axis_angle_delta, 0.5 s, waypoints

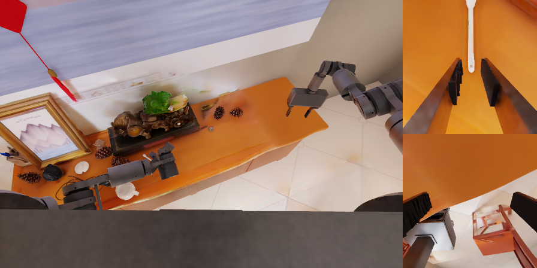R 705 -534 168, -13 1 -99, -7 -100 0, 96. L 463 243 46, 21 31 -93, 83 -55 0, 22. Base. Camera 64 0 1036, 51 0 -86, 1 -100 0

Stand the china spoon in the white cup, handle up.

right position: 0.0 0.0 0.0; rotation: -0.19 0.70 -0.69 0.1
left position: 0.2 0.4 -2.4; rotation: -0.01 0.04 1.00 0.8; gripper: 2.0
base: 0.0 0.0 0.0
